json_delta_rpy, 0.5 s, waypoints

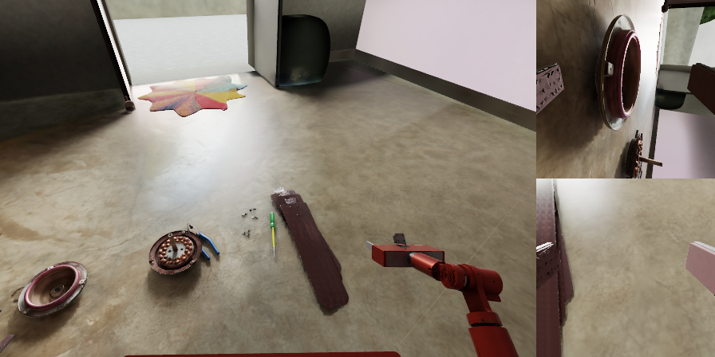R 610 -399 171, 75 0 -66, -1 -100 -1, 94. L 409 738 76, 96 3 -29, 29 0 96, 94. Base. Camera 105 -1 867, 77 -2 -63, -2 -100 1

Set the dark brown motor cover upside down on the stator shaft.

{"right": {"position": {"x": -1.3, "y": 1.0, "z": -4.5}, "rotation": {"roll": 0.0, "pitch": 0.2, "yaw": 0.1}}, "left": {"position": {"x": 45.3, "y": -4.2, "z": -6.0}, "rotation": {"roll": 0.1, "pitch": -0.7, "yaw": -1.5}}}
